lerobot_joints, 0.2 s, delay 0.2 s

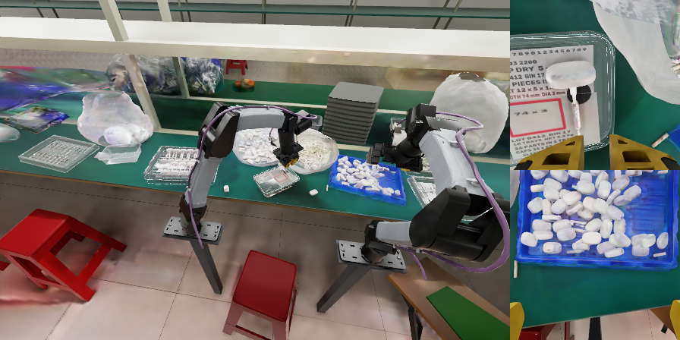R joints -9 59 63 -65 -1 -1, 238 -347 208, 47 -7 -88, -14 -99 0, 92. L joints -47 118 101 -61 1 -84, 300 -18 104, 13 -17 -98, 59 -78 21, 12. Camera -344 25 692, 70 11 -70, 15 -99 0
{"right_j1.pos": -9.4, "right_j2.pos": 59.3, "right_j3.pos": 62.8, "right_j4.pos": -64.8, "right_j5.pos": -0.6, "right_j6.pos": -0.8, "right_grip.pos": 99, "left_j1.pos": -47.0, "left_j2.pos": 117.6, "left_j3.pos": 101.2, "left_j4.pos": -61.3, "left_j5.pos": 1.3, "left_j6.pos": -84.1, "left_grip.pos": 13}

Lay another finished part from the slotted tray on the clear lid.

{"right_j1.pos": -9.4, "right_j2.pos": 59.3, "right_j3.pos": 62.8, "right_j4.pos": -64.8, "right_j5.pos": -0.6, "right_j6.pos": -0.8, "right_grip.pos": 99, "left_j1.pos": -39.7, "left_j2.pos": 107.9, "left_j3.pos": 93.3, "left_j4.pos": -67.5, "left_j5.pos": 2.8, "left_j6.pos": -71.1, "left_grip.pos": 12}
